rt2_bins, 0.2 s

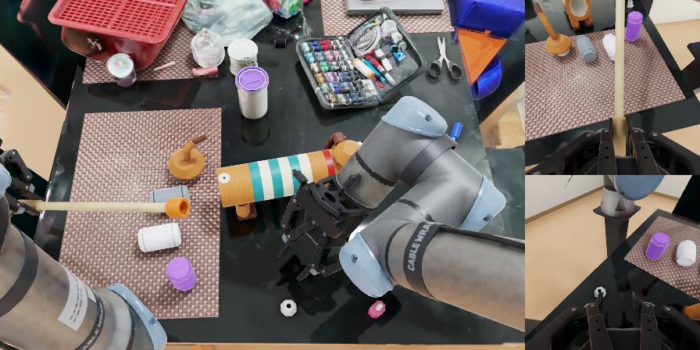R 252 -38 88, -42 53 -74, 79 62 0, 49. L 360 423 83, -11 -51 -85, -98 21 0, 21. Camera 1 -7 854, 48 3 -88, 1 -100 -2

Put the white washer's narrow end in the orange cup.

0 123 127 124 129 129 131 115 119 138 129 121 128 165 255
